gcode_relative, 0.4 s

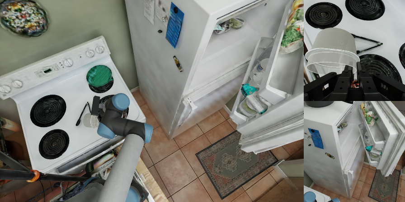R 191 425 208, -33 51 -80, 75 65 11, 7. Camera 158 -15 1074, 31 28 -91, 68 -74 0

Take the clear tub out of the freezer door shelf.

G91 G1 X-33.3 Y9.0 Z-22.7 A-1.5 B3.9 C-0.3 S0.1
